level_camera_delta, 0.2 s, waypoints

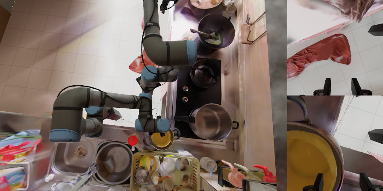R 116 1096 6, 1 100 0, -20 0 98, 58. L 151 907 836, 0 100 0, -46 0 -89, 35. Camera 1849, 0 98 21, 100 0 0

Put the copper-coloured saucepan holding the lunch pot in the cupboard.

R500540500500500500499 L500500500500500500499
